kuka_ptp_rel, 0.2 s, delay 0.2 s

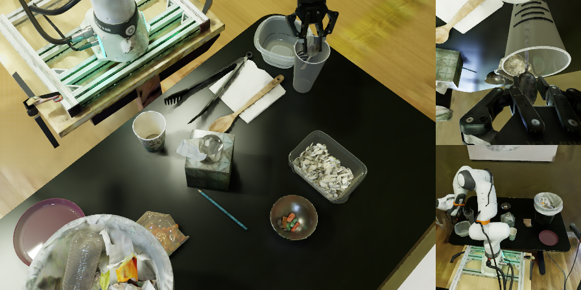R joints 11 26 47 -128 -75 111 141, 416 339 198, 60 -41 -69, 55 83 -1, 36. Camera 863 -366 1168, -35 30 -89, 64 77 0

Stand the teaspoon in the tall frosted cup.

PTP_REL {A1 0.41, A2 0.71, A3 -0.36, A4 0.14, A5 -0.46, A6 -0.08, A7 0.58}
GRIP(0.0)
